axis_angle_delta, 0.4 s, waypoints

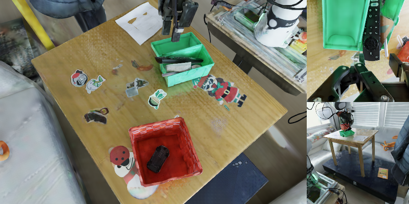R 605 -49 131, 37 29 -88, 15 92 36, 45. Camera 893 242 548, -28 -35 -89, -78 62 0

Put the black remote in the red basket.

position: 2.0 -1.1 -1.5; rotation: 0.62 -0.74 0.27 16.3; gripper: 5.4
